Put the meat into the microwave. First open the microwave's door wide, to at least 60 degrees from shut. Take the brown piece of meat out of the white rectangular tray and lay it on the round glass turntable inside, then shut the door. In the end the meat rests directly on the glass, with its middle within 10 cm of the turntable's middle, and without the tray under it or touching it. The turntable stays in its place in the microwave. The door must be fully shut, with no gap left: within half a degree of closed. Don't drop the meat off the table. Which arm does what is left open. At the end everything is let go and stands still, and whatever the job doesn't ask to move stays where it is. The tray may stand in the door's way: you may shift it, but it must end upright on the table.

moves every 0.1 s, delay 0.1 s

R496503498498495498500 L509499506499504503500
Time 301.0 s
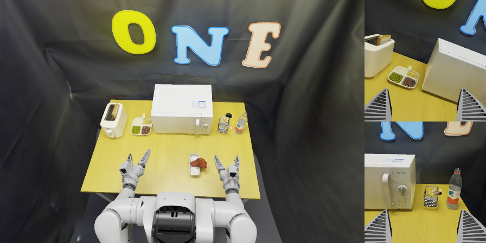C556 R558768367505535593600498496119e531728206 L428767374503535594594468509119e435731211

R491507497496491496500 L518498513499509505500
R487509496495487495491 L525496519499513508500e455534521
R485509496494485495491 L528494523498514509500e448540532
R489506498496490497500 L522493517499510506500
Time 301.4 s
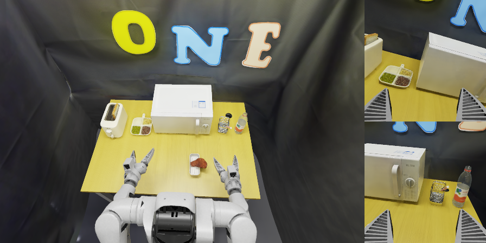C556 R555773365492543590599491513110e538731207 L437768380514539591597477495119e425740218

R488506499497490497495 L521492517500510506500
R486509497495487495495 L526495520499513508500
R490507498496490496500 L520494516500510506500
R490505498497490497495e529508509 L521492517500509506500
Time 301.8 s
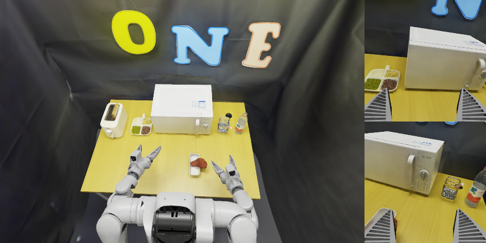C556 R551776364482549585595487527105e549735209 L446766385523542588597485481119e413753234

R488507497495488496494e536508512 L527496519498511507500
R489509497495490496500 L524494518499511506500e473521555
R490506498496490496495 L524495519500509506490e477515553
R490506497496489496495 L526499520499508507490
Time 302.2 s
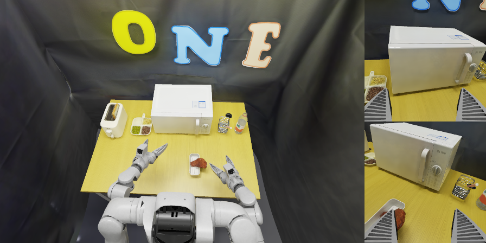C556 R546778363473555579589485542096e561738214 L456766391531546583595493468114e405760254

R490508497496489496500 L531499520499509506500
R489508497496489496494 L528501520499506506495
R490508497496489496494 L526503521498504506495e471491561
R491508497496489496500 L526503521499504505500e483493558
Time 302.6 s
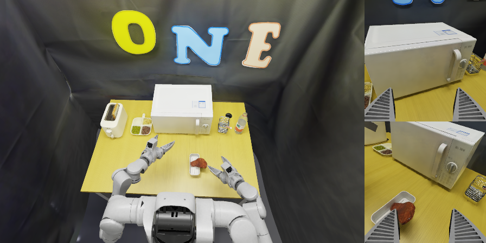C556 R543781362465561571582483555089e571740219 L469767396537550578591497460105e397761273

R491508497495489496495e534500525 L525503522500502504493
R490508497495489495495e534498527 L529504518500500502493
R491508497496489495500 L531505517499500501500
R491508497496489495495 L530506517499499501490e515502534
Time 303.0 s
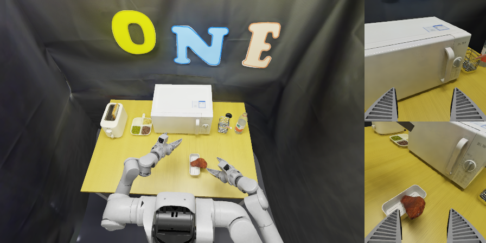C556 R538785360458568559570483569083e585740230 L482771403536554577590501457097e399762293

R491508497496489495495 L531506516499498500489e516501531
R491508497495488496500 L530506516499498500495
R490508497495488496494 L531506516499498500490
R491508498496489495494 L531506517500498500490
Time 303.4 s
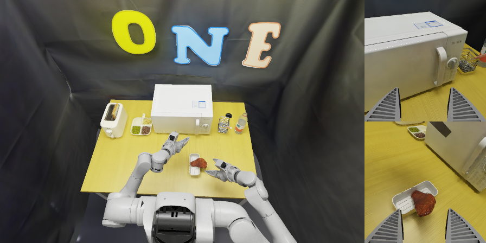C556 R534789359453575547557484581074e595739241 L496776408534556576591501459080e408763304

R491507497496489495500 L531506516500498500495
R491508497495489495495 L530507516499498500491
R491508497495488495495 L531506516499498500490
R493506499496489496500 L528505515499498500500e533502511
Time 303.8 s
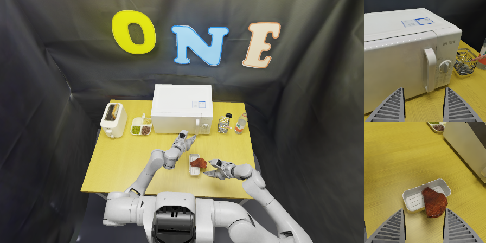C556 R530792356452581533542488590066e603735255 L509780413531558575592501461066e418763310

R491507498496487495494 L516501509e524503501
R488509497495485494494 L509499500
R494503502498490495500 L502500499
R497500507499491496495
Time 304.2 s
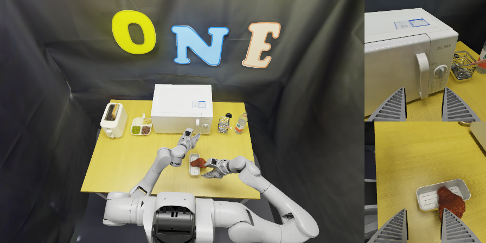C556 R526796355453586520526492596060e610729270 L513780415531558576592501462066e425764312

R492505500497490496495
R495501506499491495500e502494534 Le508504493
R499496511501494497500e496507521 Le509504492
R497493512501496499495 L502500498
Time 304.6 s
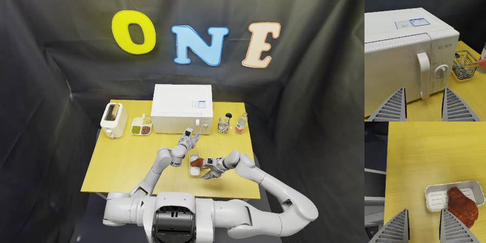C556 R523799353455589509513497599055e612726281 L513781415531558576592501462066e426764311

R496500504499495498495
R497499506500495497500
R498497510501495498500e493511516
R496498508500495498500e492512515
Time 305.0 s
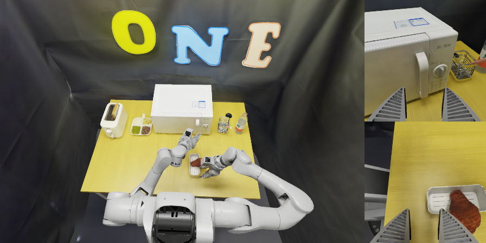C556 R522800352457590503506500600050e610728287 L513780415531558576592501462066e427765310

R495499503499497499500 Le506503494
R498495508 Le506503494
R500498504 L501500498
hold
